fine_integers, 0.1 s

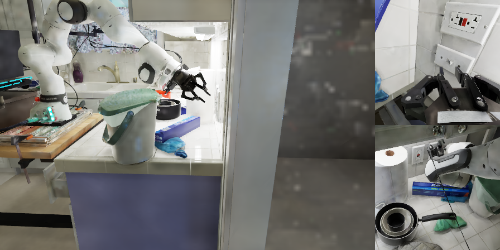R 793 -200 190, 78 -17 -60, 63 17 76, 29. Camera 754 -1189 396, -4 95 -32, 100 4 0
79321,-19994,19021,15345,16895,5718,2933

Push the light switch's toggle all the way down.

81807,-20164,18086,15095,16963,5612,3022
